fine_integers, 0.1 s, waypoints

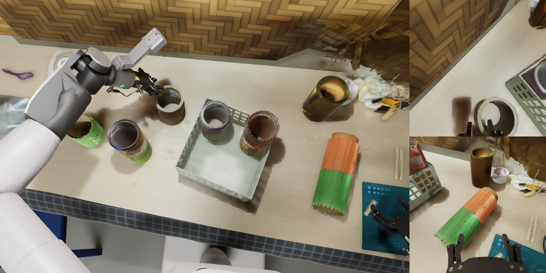R 259 -434 188, 76 29 -58, 36 -93 0, 70. L 562 249 182, 32 -38 -87, -75 -66 1, 29. Camera 173 61 1010, 27 3 -96, 10 -100 0
25910,-43419,18827,-26073,-4816,-13465,7040,56190,24852,18183,25939,-11633,6837,2926

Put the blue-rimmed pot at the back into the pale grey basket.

25910,-43419,18827,-26073,-4816,-13465,7040,55376,26690,19896,25304,-12207,7209,2976
